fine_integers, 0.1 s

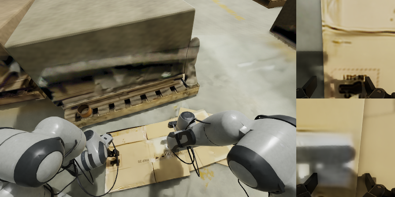R 403 -100 18, -2 7 -100, 23 -97 -7, 88. L 300 347 17, 2 -8 -100, 23 -97 8, 88. Camera -15 7 1012, 64 9 -76, 5 -100 -7
40256,-10009,1836,-30494,-3571,225,8820,29965,34745,1703,30402,3631,129,8820

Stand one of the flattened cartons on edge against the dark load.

40255,-10010,1838,-30487,-3577,229,8820,30124,34759,1558,30350,3492,121,8792
